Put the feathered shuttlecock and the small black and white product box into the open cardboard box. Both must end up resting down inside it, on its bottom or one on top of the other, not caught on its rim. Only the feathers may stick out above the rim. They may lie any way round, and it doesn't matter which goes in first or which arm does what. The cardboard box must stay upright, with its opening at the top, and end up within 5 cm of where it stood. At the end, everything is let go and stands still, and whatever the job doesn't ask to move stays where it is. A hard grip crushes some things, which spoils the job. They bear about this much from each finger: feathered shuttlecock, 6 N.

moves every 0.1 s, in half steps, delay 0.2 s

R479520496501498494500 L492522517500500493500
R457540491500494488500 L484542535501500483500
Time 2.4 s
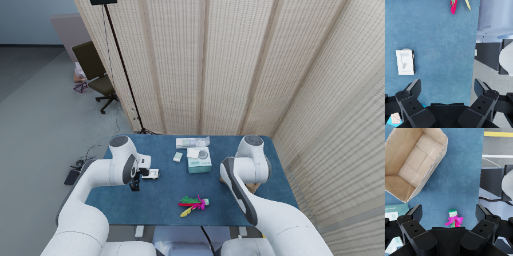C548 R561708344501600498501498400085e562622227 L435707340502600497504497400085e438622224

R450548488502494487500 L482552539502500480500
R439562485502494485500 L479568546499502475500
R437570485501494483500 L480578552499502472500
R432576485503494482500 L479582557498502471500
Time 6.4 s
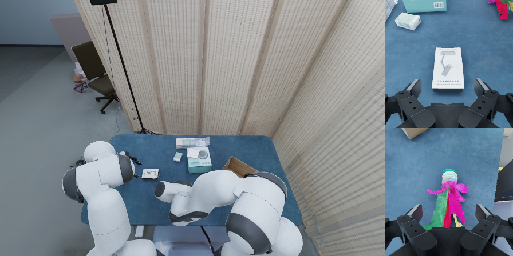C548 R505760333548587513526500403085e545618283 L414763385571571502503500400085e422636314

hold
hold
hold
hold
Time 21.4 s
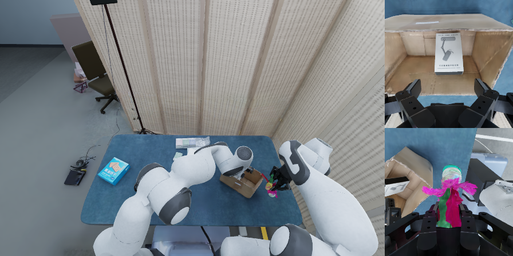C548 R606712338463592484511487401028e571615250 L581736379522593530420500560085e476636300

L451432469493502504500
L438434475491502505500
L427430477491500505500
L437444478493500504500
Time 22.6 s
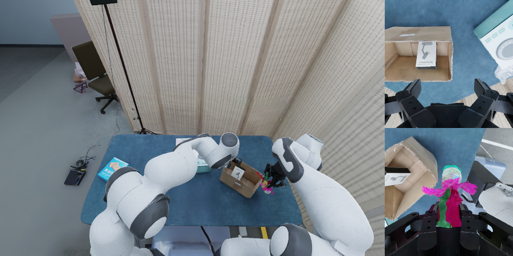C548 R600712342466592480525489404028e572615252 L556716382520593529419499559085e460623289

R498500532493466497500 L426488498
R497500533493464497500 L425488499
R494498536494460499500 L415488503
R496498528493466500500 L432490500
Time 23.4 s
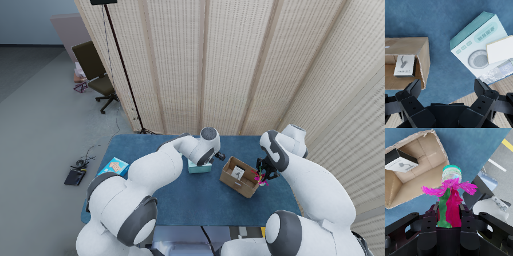C548 R595712351474593473552490415028e571614261 L534715388519594528419499559085e453619284

R493498530490464499500 L466490490
R492498533490462499500 L488492484
R491498536493460500500 L500492481
R496498528493468500500 L504494483
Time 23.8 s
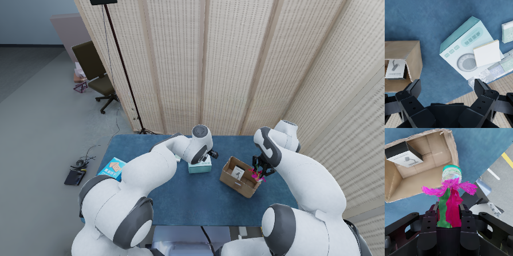C548 R592712355479593470564490423028e571614266 L526715390519594528419498559085e451618282

R499498524493472500500 L504494483
R503498520491474501500 L503494486
R502498518491474501500 L504494488
R500498519490474499500 L504496491
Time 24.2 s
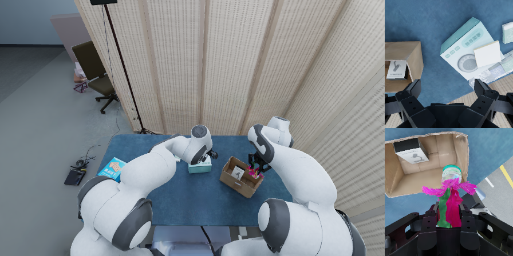C548 R589712359483593468572490432028e570614270 L526714389520594527420500559085e450618281

R498500520492476498500 L502498496
R498500520492476498500
R499500517493478500500
R505500511491482501500
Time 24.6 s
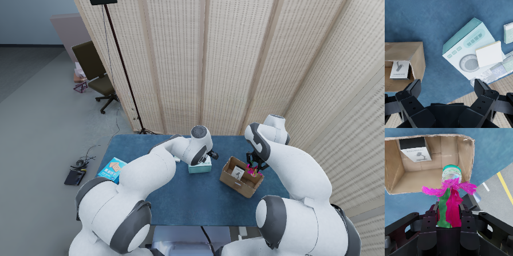C548 R588712361486593466578489438028e569614272 L527714388520594527420500560085e450617280

R507498507491488501500
R510498505491490501500
R509498504493492500500
R509500504493492500500
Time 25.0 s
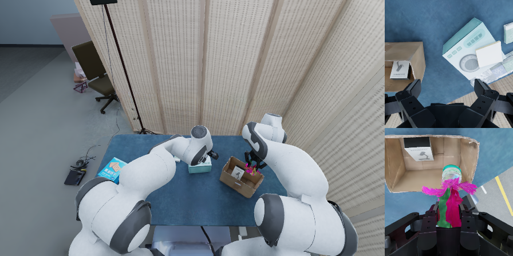C548 R587712362487593466580489441028e569615274 L527714388520594527420500560085e450617280

R509500504493492500500
R509500504493492500500
R507502503494496499500
R504502502
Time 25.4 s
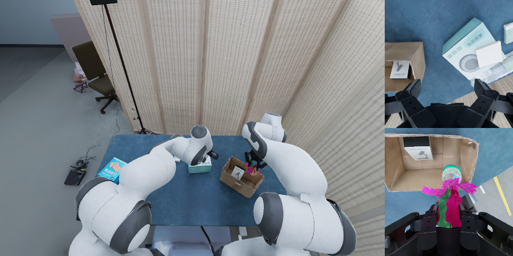C548 R588711362488592463582488444028e568615275 L527714388520594527420500560085e450617280

hold
hold
R502496496
R501496497
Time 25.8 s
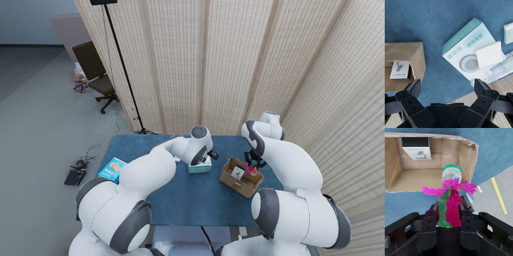C548 R588712363489592461582486445028e568615277 L527714387520594527420500560085e450617280

hold
R498498497
R496498498
R498498497
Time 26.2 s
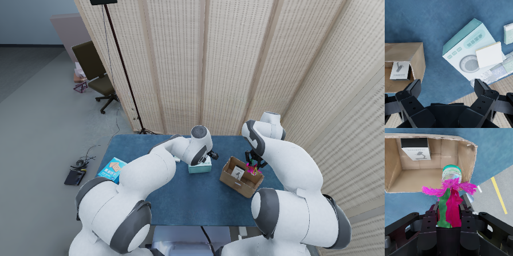C548 R589712363489592462582486445028e568615277 L526714388520594527420500560085e450617280

R498498497
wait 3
R498502497
R498504497
R498504497
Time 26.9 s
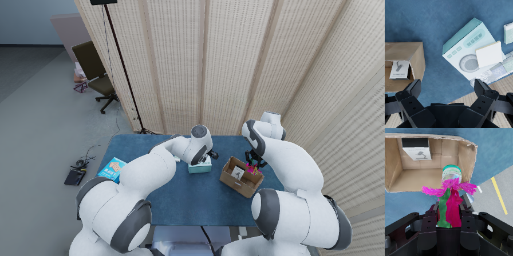C548 R588711363489592462582487444028e568615277 L527714388520594527420500560085e450617280

R499504498
hold
hold
hold
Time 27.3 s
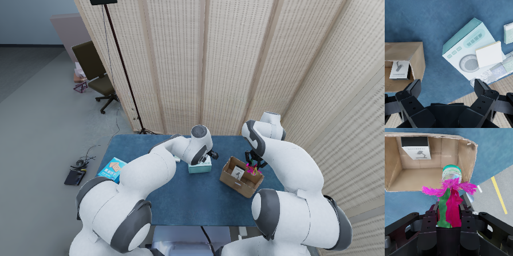C548 R588712363489592462582487445028e568615277 L527714388520594527420500560085e450617280

hold
R499530503
R499560503
R499562503
R500578504
R501590509
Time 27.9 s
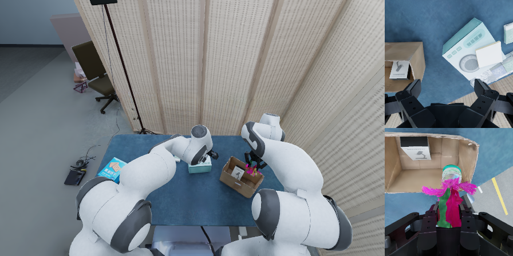C548 R588716362489592462582487445028e568615278 L527714388520594527420500560085e450617280

R503598512
R503606512499498503500
R501610513
R499608514
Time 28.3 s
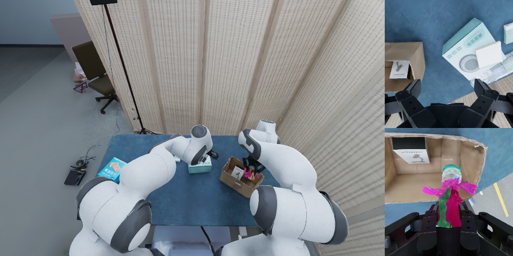C548 R588728361491592462582485445028e567616282 L527714388520594527420500560085e450617280

R498610515
R498610515500502504500
R499594517500502504500
R498584515500502504500
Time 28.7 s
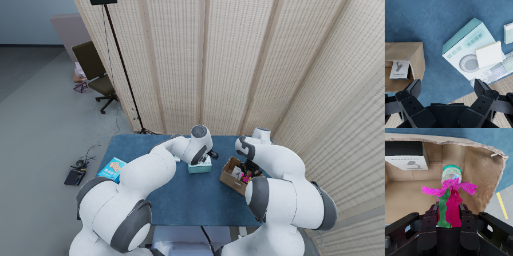C548 R588743361492592461583485446028e566618289 L527714388520594527420500560085e450617280

R499576517501504506500
R499564517501504506500
R500556516501504506500
R499544514
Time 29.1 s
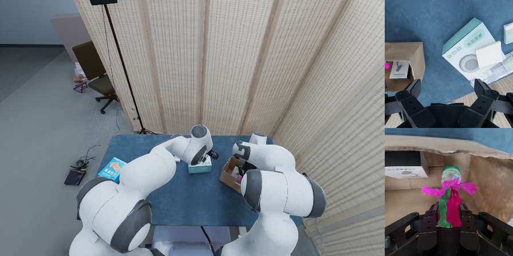C548 R588753362491592461583485446028e565620296 L527714388520594527420500560085e450617280

R498536515
R498526515503502505540
R498520515503502505540
R498516515503502505540
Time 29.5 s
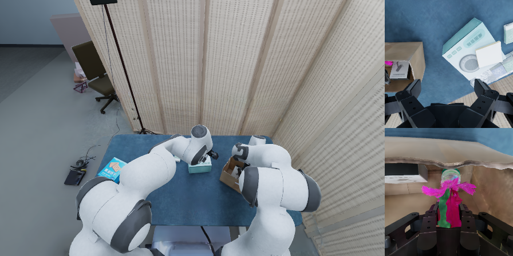C548 R588757362491591460583485446031e565622299 L527714388520594527420500560085e450617280

R498516513503502505540
R498516513503502505537
R500514512502502503528
R501510509499502503519
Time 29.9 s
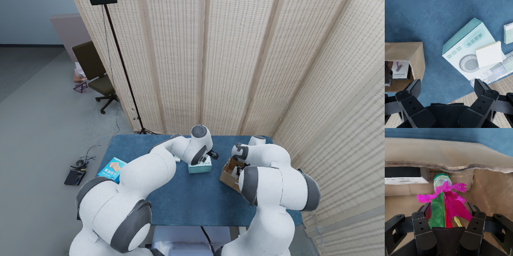C548 R588758362490592462583486446065e565622300 L527714388520594527420500560085e450617280

R501506506500500500511
R501502506
R501498506
R500496504
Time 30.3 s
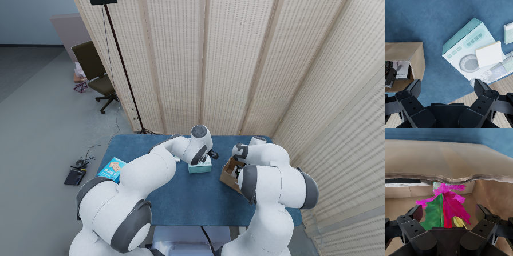C548 R588759363489592462583487445085e565623301 L527714388520594527420500560085e450617280

R501496502
hold
hold
hold
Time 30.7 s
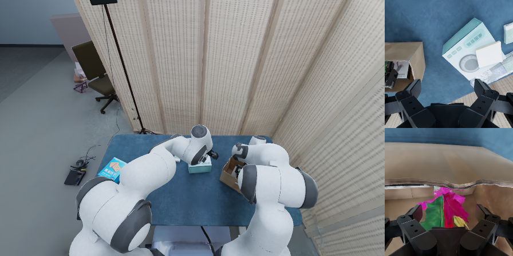C548 R588759364489592462583487445085e565623301 L527714388520594527420500560085e450617280

hold
R499476498
R500452500
R505416511
R508386521
R517370536
R525364545
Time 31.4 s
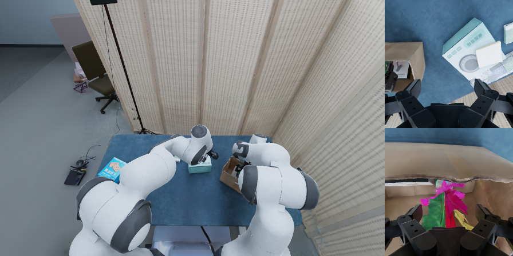C548 R587753366488592462583488446085e565622299 L527714388520594527420500560085e450617280

R531368551497502495500
R535376554497504495500
R536384558496504493500
R536388558496504493500
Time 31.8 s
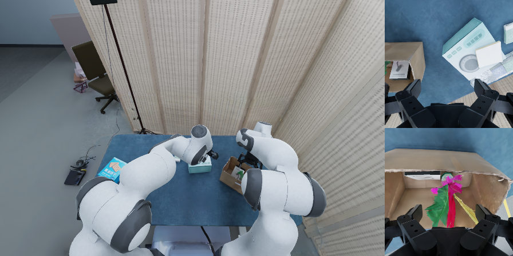C548 R590733375487592463584491446085e566620296 L527714388520594527420500560085e450617280

R530424541495502491500
R522460524493502493500
R517490508493502493500
R513504499491502494500
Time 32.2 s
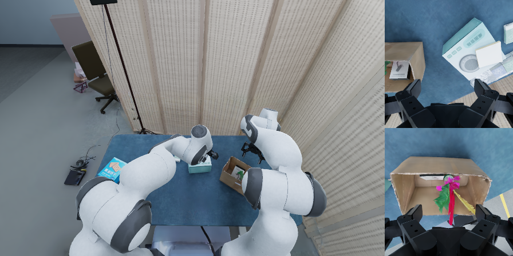C548 R592719382487593465583491446085e567621297 L527714388520594527420500560085e450617280

R513504494493502493500
R513500494494502494500
R511496495497502495500
R508494498
